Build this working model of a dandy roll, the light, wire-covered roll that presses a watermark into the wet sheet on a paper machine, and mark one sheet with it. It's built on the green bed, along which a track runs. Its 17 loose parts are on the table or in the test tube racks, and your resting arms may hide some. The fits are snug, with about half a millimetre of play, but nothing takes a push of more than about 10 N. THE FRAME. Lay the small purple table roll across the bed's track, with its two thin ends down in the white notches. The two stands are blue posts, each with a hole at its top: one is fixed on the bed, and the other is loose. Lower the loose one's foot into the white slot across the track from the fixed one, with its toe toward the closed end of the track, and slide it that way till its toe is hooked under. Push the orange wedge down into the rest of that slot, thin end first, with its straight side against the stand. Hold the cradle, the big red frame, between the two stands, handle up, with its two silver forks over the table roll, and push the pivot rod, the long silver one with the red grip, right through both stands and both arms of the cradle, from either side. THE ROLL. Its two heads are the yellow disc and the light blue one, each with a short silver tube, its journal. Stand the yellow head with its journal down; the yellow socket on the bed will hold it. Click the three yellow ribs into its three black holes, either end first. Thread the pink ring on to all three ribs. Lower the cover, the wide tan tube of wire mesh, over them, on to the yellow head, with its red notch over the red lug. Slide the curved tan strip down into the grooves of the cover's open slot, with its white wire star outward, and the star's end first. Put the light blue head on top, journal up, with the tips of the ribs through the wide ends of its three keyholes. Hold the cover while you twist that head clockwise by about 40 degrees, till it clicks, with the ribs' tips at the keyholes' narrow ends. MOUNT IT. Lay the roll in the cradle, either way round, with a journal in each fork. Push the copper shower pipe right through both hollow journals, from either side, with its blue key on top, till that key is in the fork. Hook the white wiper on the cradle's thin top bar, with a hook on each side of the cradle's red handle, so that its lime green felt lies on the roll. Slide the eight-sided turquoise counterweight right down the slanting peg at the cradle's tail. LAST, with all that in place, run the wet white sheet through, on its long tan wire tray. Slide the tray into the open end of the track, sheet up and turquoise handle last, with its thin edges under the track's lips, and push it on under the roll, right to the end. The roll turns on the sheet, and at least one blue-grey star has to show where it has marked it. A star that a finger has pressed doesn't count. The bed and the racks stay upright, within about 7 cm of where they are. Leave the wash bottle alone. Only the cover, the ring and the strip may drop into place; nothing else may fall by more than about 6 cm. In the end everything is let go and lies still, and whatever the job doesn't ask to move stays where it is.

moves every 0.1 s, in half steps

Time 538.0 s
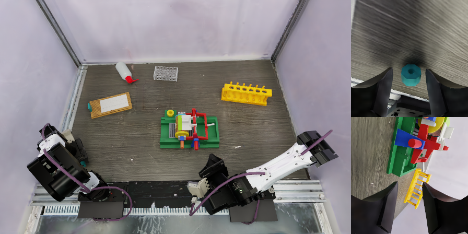C561 R529708323457551574474414544040 L383735329491599515588501548049

L500500500500500500462
L500500500500500500472
L500500500500500500487
L500498500500500500487
L500498500500500500487
L502500501
L500498500
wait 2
L500476500508498506490
L500452500514496511490
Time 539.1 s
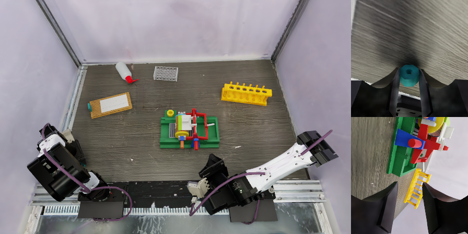C561 R529708323457551574474414544040 L383734329490598516588501548030

L510412503514498511490
L522382502512502507490
L550370505506510502490
L574368511504518498490
L606384509502528494490
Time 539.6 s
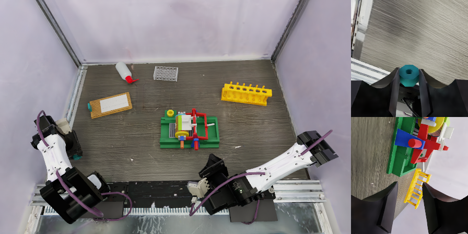C561 R529708323457551574474414544040 L388713333485595527591503541030

L620398502499528494490
L613420497499526494490
L602436495500520497490
L585446497501514498490
L554460497
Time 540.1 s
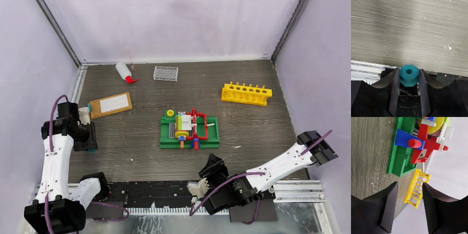C561 R529708323457551574474414544040 L409701336495595531599500517030

L553460504504504501490
L556460510506506502490
L573454515509516502490
L556462514509510502490
L551466516509508502490
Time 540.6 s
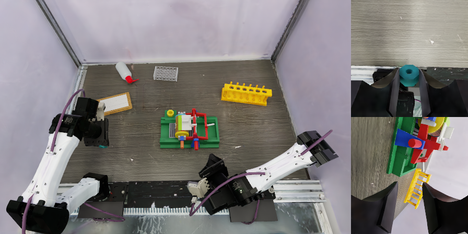C561 R529708323457551574474414544040 L422695337500594534600499504030

L556468517507508503490
L573462521510516503490
L556466520509510502490
L555468521512510502490
L558468524513510503490
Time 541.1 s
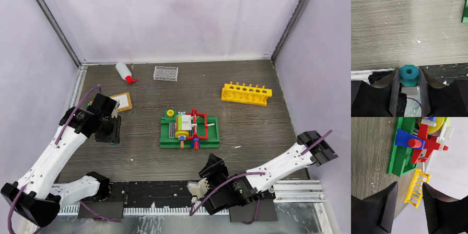C561 R529708323457551574474414544040 L434692339503594535600500490030

L577466529514520501490
L561470526513514500490
L560470531514512499490
L568470534517514498490
L588464538520522498490
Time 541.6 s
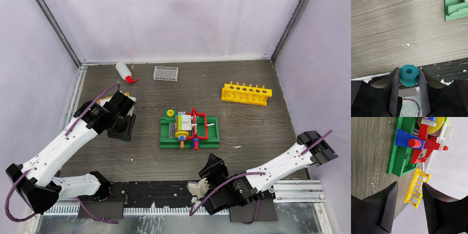C561 R529708323457551574474414544040 L447689341507593536597503475030

L570470534518516497490
L570472534518516497490
L573470536519516495490
L592468539519524495490
L575472535518518494490
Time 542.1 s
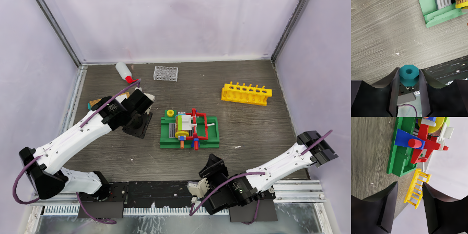C561 R529708323457551574474414544040 L461687345512592538592504461030

L575472535519520495490
L578472535519524495490
L595468538521530496490
L579472536518524494490
L580476534518524497490
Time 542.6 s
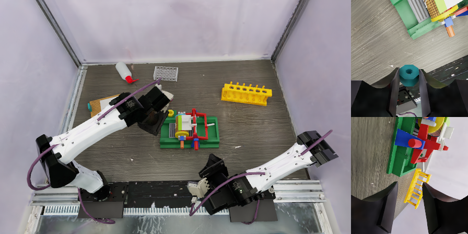C561 R529708323457551574474414544040 L474687348518590539585506448030

L582474533519526495490
L599472534519532495490
L580476529518526494490
L580478531518526494490
L584476530516528493490
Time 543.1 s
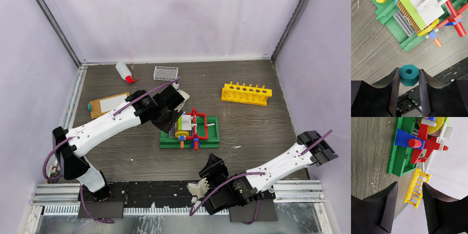C561 R529708323457551574474414544040 L486687352522589540576509436030

L603474532518534491490
L616478532518538491490
L617484528516540493490
L615484526516540493490
L615484526518540491490
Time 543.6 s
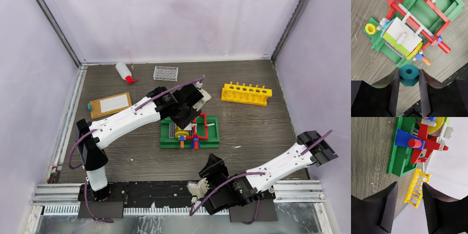C561 R529708323457551574474414544040 L503688357530587538562513422030

L614486525516540490490
L614488525516540490490
L614490525516540490490
L615494524516542490490
L612498521516542490490
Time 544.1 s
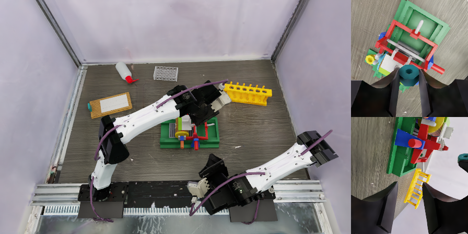C561 R529708323457551574474414544040 L521692362538586535544517412030

L610504520515542491490
L609508519515542491490
L607512517515542491490
L594526514513540493490
L581536509512538494490
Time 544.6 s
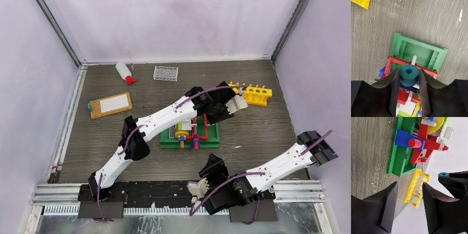C561 R529708323457551574474414544040 L538700367545584531524522405030

L569538507511534493490
L560516505510526490490
L555504506511520486490
L547494505511516483490
L542496503511512483490
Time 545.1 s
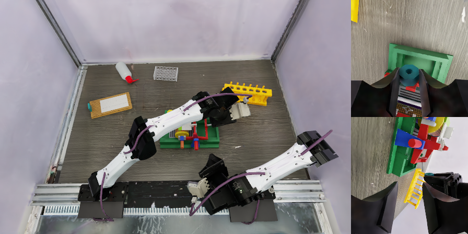C561 R529708323457551574474414544040 L542710368546585526512523404030

L534502499507512485490
L531488500507510485490
L531470500509508482490
L523466500509506482490
L516470500508506483490
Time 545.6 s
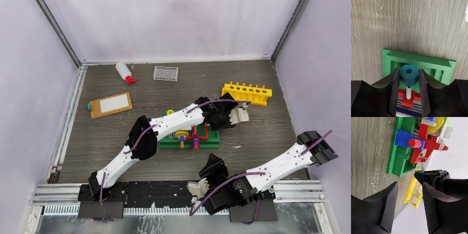C561 R529708323457551574474414544040 L543719368546586524508523403030

L510458500508504483490
L515440504511504480490
L522420508512504476490
L526414509512504476490
L526418509510502478490
